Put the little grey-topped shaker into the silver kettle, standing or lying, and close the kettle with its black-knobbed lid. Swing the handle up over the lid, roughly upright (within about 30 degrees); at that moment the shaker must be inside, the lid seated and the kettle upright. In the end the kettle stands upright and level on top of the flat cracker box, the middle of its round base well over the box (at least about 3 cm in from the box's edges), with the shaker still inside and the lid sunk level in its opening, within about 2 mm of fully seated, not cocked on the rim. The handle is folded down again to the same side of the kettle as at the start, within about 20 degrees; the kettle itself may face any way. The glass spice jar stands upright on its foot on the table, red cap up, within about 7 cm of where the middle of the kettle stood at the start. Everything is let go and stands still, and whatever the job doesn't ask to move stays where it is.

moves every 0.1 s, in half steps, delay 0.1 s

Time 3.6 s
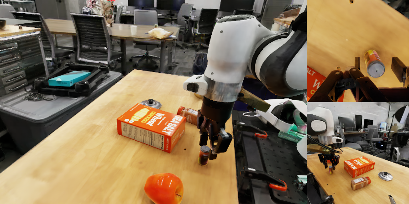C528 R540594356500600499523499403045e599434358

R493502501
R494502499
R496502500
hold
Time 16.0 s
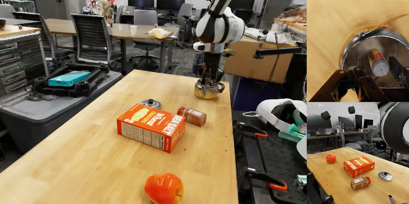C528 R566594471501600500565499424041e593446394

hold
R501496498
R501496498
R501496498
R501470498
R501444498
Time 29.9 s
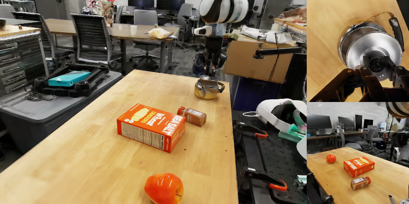C528 R567577470504600492566491425025e601440388

R497502501
hold
hold
hold
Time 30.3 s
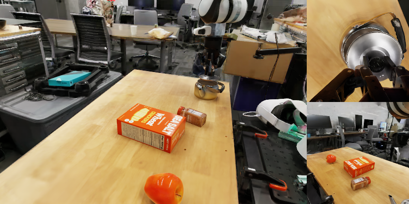C528 R566577470504600492565491425025e601440389

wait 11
R501508498
R501520498
R501530498
R501538498
R500538500
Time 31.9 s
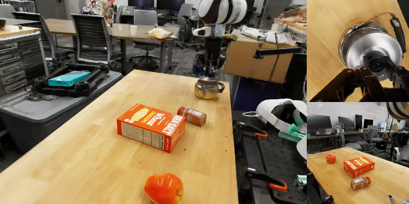C528 R567579469505599491565490425025e600441389

R496534503
R493526510
R488520514
R486514518
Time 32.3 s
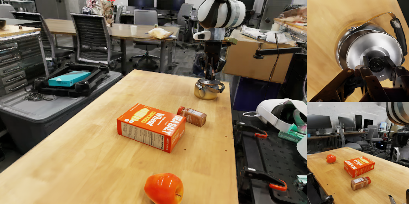C528 R567582469506599490564489424025e598442391

R484512521
R486512522
R486514522
R489516517506498506490
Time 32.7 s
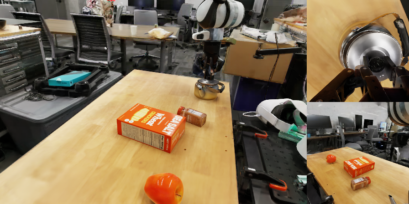C528 R566582471506599491564489424025e598443391

R491516513510498507490
R494518508513496509490
R497518501516496508490
R499514497511496508490
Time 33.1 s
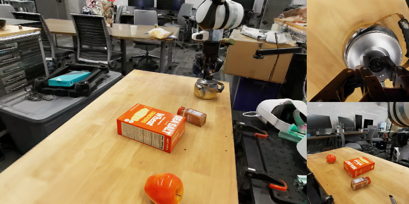C528 R565583473504600495564494423025e597443392

R501512494508496506490
R502510492506496506490
R501510494504494505490
R501510494504494505490
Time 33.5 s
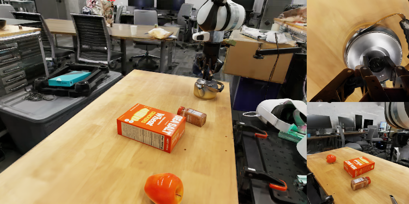C528 R565583473502600497564496423025e598443391

R501510494503496504490
R500508496
R501508494
R501508494
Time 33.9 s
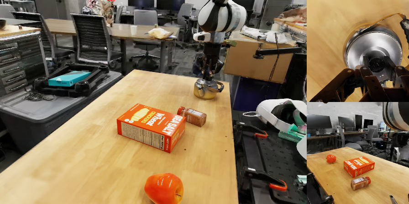C528 R565584472501600499564498423025e598442391

R501508494
R501508494
R501506494
R493506492
R485506490
R477506488
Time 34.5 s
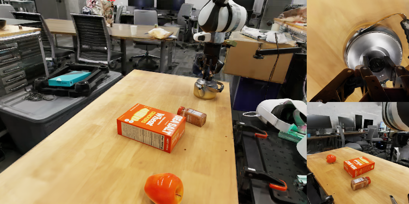C528 R565584472501600499565499424025e598442391

R471506487
R471506487
R468506488
R467506489
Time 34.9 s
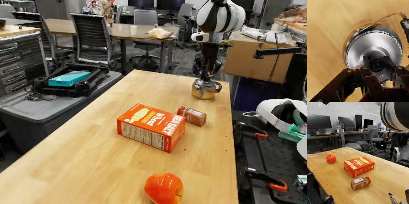C528 R562584471500600499566499425025e598442390

R464506490
R464506490
R464506492
R464506495
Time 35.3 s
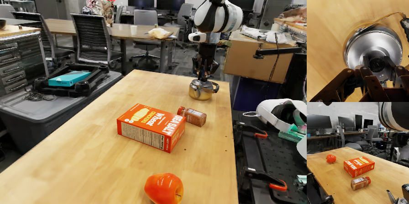C528 R558584469500600499567499426025e597442390

R463506496
R464506499
R464506499
R463506501
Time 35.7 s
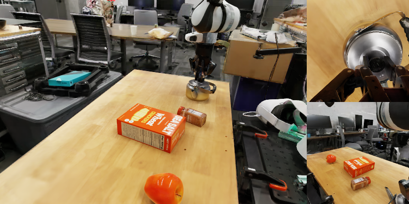C528 R554584467500600499567499425025e596442389

R463506501
R471506503
R473506504
R475506505
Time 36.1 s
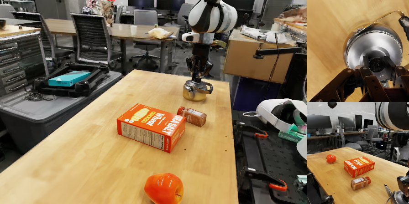C528 R550584466499600499567500425025e595443389

R475506505
R473506504
R471506503498504495490
R472506501498504495490
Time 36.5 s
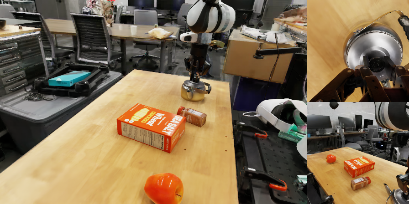C528 R548584465499600499567500425025e594443389

R478506502498504495490
R485506503498504495490
R490506506498504495490
R492506507498504495490
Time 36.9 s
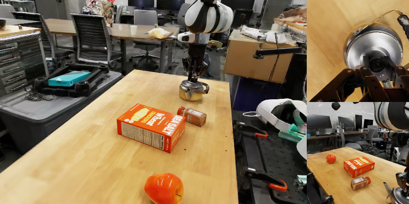C528 R546584465499600500567500426025e593443389

R492506507498504495490
R492506507498504495490
R494506506
R497506505
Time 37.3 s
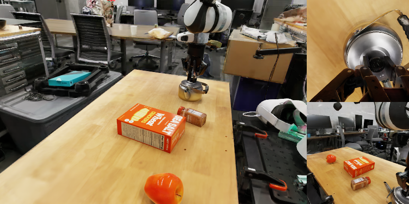C528 R545584465499600499566500425025e593444389

R503506504
R503506504
R504506502
R505506503
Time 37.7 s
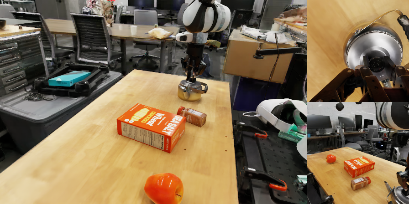C528 R545584465500600499565499424025e592444389

R505506503
R505506503499500497522
R505506503499500497522
R505506503499500497522
R503504504501500498514
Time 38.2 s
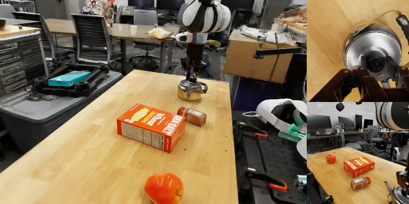C528 R545584465501600498565498424040e592444389

R503502504501500498506
R503500504
R504500502
hold
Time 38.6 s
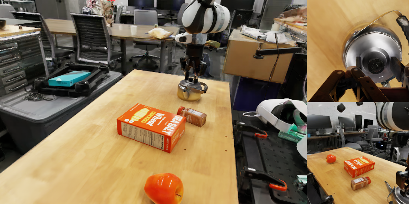C528 R545585466501600499565498424046e592444390

hold
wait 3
R502480501
R503462499
R503436499
